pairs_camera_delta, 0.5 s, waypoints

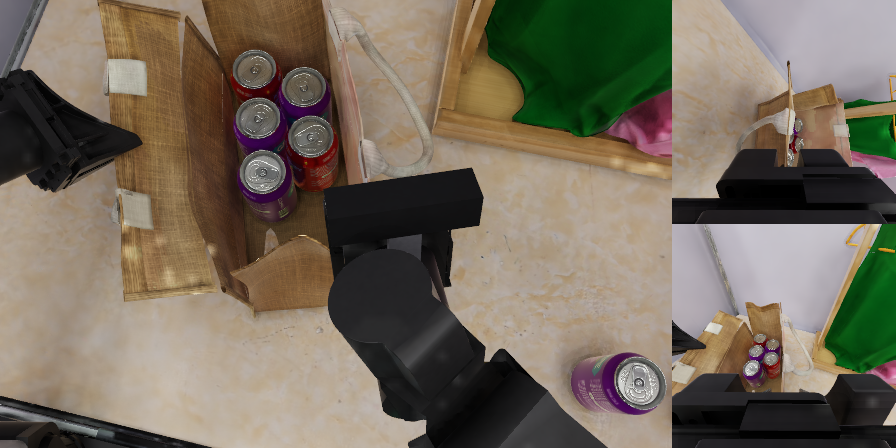R 37 -6 522, -12 -74 66, 99 -14 2, 42. L -212 -81 603, 54 -46 70, 64 -31 -70, 3. Camera 762, 0 -28 -96

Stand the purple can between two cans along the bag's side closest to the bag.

R: position x=-2 y=-9 z=+13 rotation rx=+1.8 ry=-0.1 rz=+1.7 grip=+1 | L: position x=+0 y=+0 z=+0 rotation rx=-0.2 ry=+0.4 rz=-0.2 grip=-3
